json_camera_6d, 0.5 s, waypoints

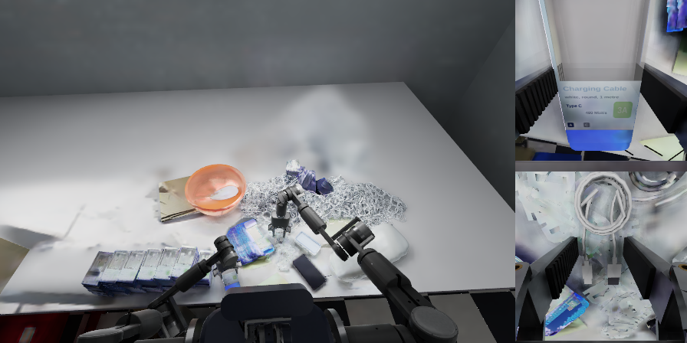R 112 335 1393, 1 67 74, 99 8 -8, 47. L -138 497 1268, 1 67 74, 94 -25 22, 69. Camera 1280, -1 -67 -74
{"right": {"position": [0.112, 0.335, 1.393], "rotation": [0.114, -0.737, 0.666, 0.993, 0.079, -0.082], "gripper": 0.047}, "left": {"position": [-0.138, 0.497, 1.268], "rotation": [-0.334, -0.696, 0.635, 0.942, -0.254, 0.218], "gripper": 0.069}}

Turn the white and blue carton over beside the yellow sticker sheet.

{"right": {"position": [0.112, 0.335, 1.393], "rotation": [0.114, -0.737, 0.666, 0.993, 0.079, -0.083], "gripper": 0.049}, "left": {"position": [-0.136, 0.508, 1.259], "rotation": [-0.297, -0.706, 0.643, 0.955, -0.226, 0.194], "gripper": 0.065}}
